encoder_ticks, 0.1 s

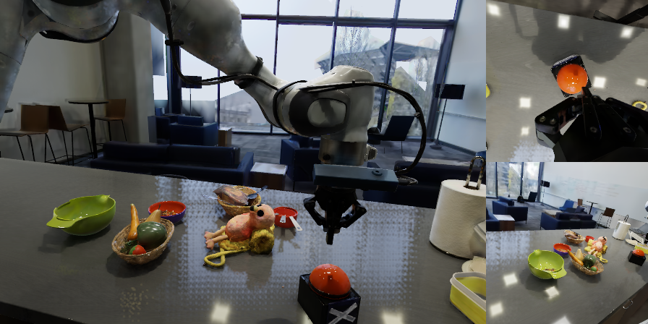R joints -16 23 -28 -106 14 125 -68, 469 -419 196, -2 1 -100, -29 96 2, 0. Camera -126 -477 510, 88 39 -26, 41 -91 3
1865,2310,1725,845,2208,3471,1274,0

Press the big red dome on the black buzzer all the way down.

1852,2344,1731,879,2224,3477,1254,0
